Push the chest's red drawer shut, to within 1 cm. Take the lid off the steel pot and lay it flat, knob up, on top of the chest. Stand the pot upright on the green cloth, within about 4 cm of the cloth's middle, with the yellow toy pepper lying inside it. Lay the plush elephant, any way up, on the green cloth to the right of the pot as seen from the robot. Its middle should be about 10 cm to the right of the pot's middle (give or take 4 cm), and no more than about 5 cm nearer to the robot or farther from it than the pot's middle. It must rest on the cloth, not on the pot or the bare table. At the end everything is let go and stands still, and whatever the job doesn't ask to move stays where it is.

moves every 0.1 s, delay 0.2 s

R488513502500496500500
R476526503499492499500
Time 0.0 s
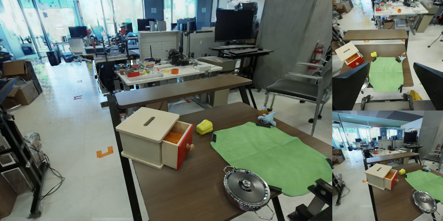C528 R596489329472562573593501536083

R463540505499487499495
R458546506499485499495
R455550507499484499492
R454549506499484499500
R454549506499485498500
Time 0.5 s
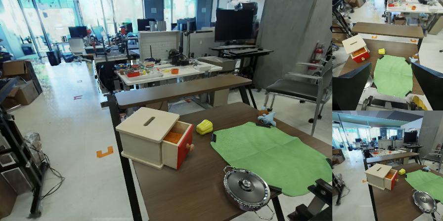C528 R581506331459563566585500552076

R454549506499485498500
R455549507499485499492
R454550506499484499492
R454549506499484499500
R454548506499484499500
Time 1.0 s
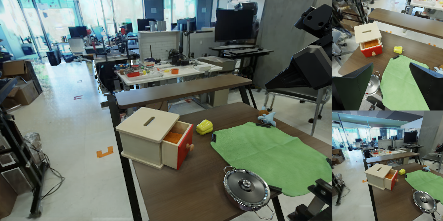C528 R558532334445566551568500573066

R456547507499485499496
R457547506499485499500
R465536505499488499495
R474527504500491499500
R487512503500496500500
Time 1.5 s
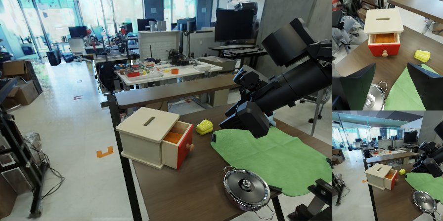C528 R537556336435568533546501589060

R495504500
hold
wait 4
R491514504
R482530508
R477537509
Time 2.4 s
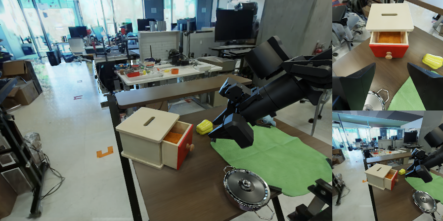C528 R531562337433569529541501591060

R477534509
R476520510
R474509512
R473501512
R475501512
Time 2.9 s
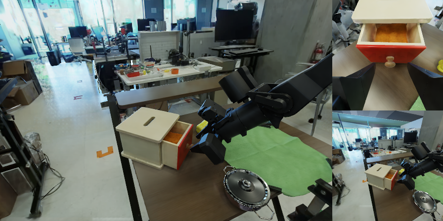C528 R520577342434569529541501591060

R477501510
R477500510
R482500508
R487500506
R493500502
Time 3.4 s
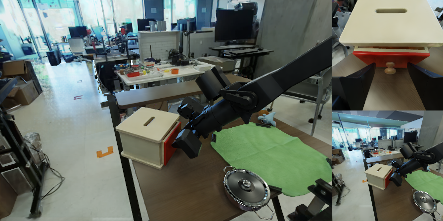C528 R508577348434569529541501591060

R498501501
hold
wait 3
R516495491499504499500
R532490483498508497500
R544491469497512496500
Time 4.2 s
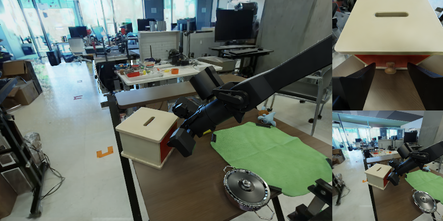C528 R507577348434569529542501591060

R548493460497513495500
R548497453496513495507
R546497452496513495507
R545497453497513496508
R545498452497513495500
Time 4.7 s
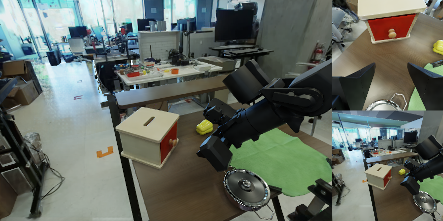C528 R528573330447576538559501581063

R536497462498511496505
R528498471498509497500
R514499486499504499500
R505500495
hold
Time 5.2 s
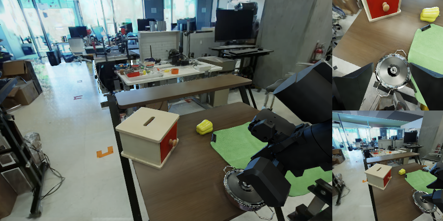C528 R546571312459580544573500569067

hold
hold
hold
R503516504498505498475
R506533508497511497475
R504535507498508498474
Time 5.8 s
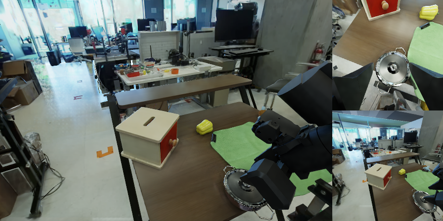C528 R547571311460580544573500568062

R500526504499503500495
R499513502
R500505500
hold
hold
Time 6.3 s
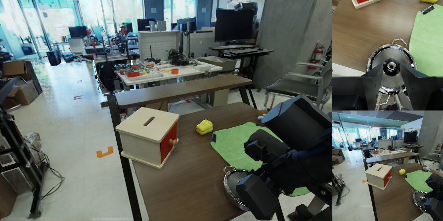C528 R548583313465582545579500562031

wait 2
R500500500500500500468
R500500500500500500468
R500500500500500500483
R500500500500500500486
R501500500500500500486
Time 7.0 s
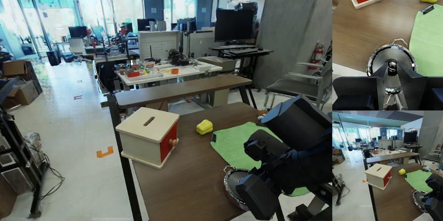C528 R548583313465582545579500562014

R500500500500500500486
R500483500
R500467500
R499461500
R500465500
R500480501
R500493501
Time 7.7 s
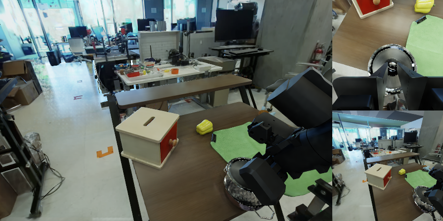C528 R548572313465582545579500561014

hold
hold
R487491509502498501490
R475481519503496503490
R461471529505495504490
R456469532505494505490
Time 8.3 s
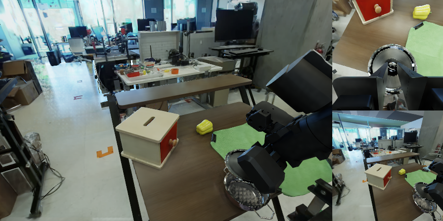C528 R545566316464581546578500562014

R452468534506494505490
R452469535506494505490
R450477537505494505490
R448483539505494506490
R447492539505493506490
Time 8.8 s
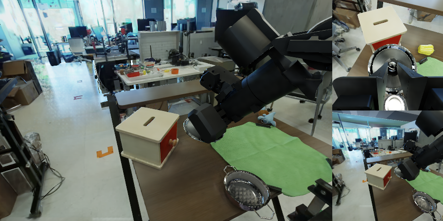C528 R522552333453573549572500570014

R447496539506493505490
R453500535506494505490
R459501530505495504490
R475510519503497503490
R487517509
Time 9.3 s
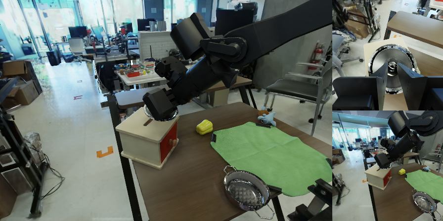C528 R496551352441564549564500577014

R496519503
R498514501
R499506500
hold
hold
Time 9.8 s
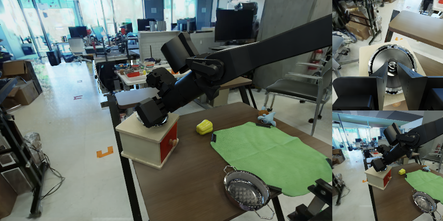C528 R491558355439563549562499578014

hold
R500500500500500500520
R500500500500500500520
R500500500500500500519
hold
hold
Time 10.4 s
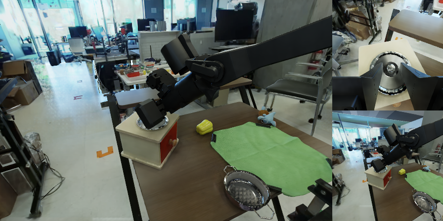C528 R491558355439563549562499578034

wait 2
R513488490498502499500
R525477479496504497500
R538484464490509493505
R547497455485513489505
R550516451482516487509
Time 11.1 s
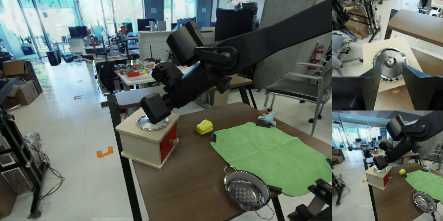C528 R498552350443566548565501576035

R549526453482516487507
R546535455482516487510
R545539457482516487507
R543540458483516488509
R542539458483515488506
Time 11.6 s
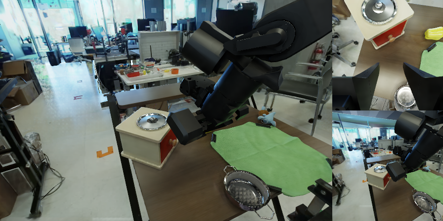C528 R522561326472589537584504554046

R535532466486512490507
R527524473489509492500
R514512487494505496500
R504504496
hold
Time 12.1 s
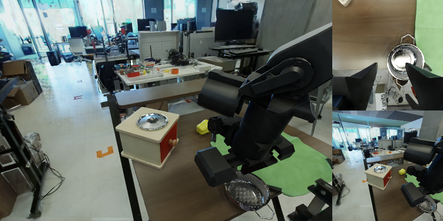C528 R539576310494598519594499535053

hold
hold
hold
R497512498500500500488
R493524496500499500488
R494528497500499500484
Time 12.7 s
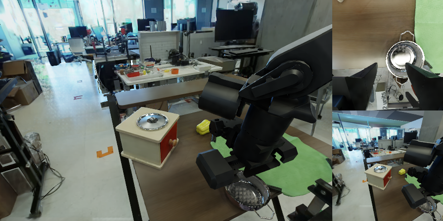C528 R539577310495598518594499534051

R498525500
R500518501500501500490
R500514500
R500507500
R500502500
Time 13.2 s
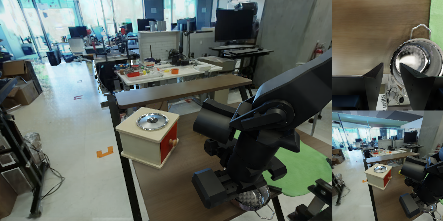C528 R537588309495598518594499534029

hold
hold
R500500501500500500472
R500500500500500500472
R500500500500500500486
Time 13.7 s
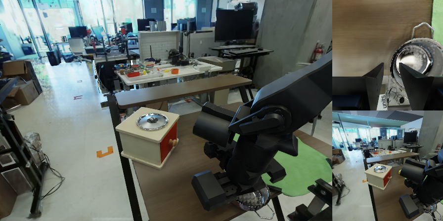C528 R537589309495598518594499534021

R500500500500500500494
R500500500500500500494
R500500500500500500494
R500489500
R500478500
R500474500
R500476500
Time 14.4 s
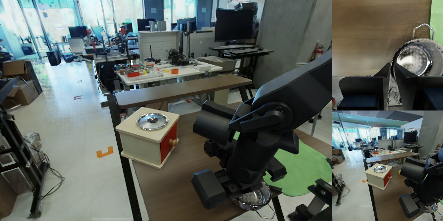C528 R538587309495598518594499534006

R499486500
R499495501
hold
hold
hold
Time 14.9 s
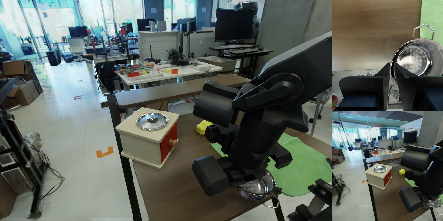C528 R537579309495598518594499534006

R511499517500502500494
R523498533500504500494
R535498549500506500494
R540497555501506500494
R542497558501507500494
R542498558500507500494
R535500550500506500494
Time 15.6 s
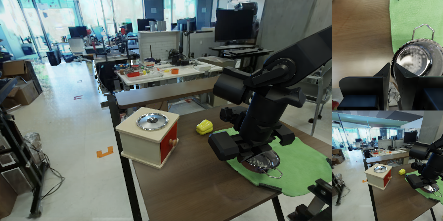C528 R552579329496598518597499525006

R530502542500505500494
R517513525
R509523512
R501522502
R500517500
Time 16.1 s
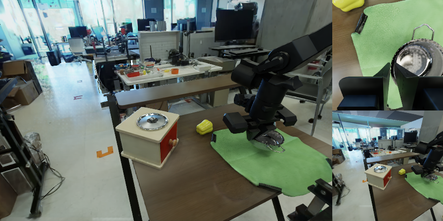C528 R566582349498598519599499517006

R500508500
R501502500
hold
hold
R500500500500500500520
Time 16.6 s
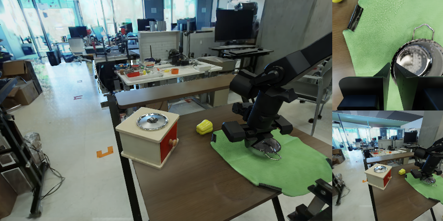C528 R566587349497598518598499517006

R500500500500500500520
R500500500500500500518
hold
hold
hold
R497483503
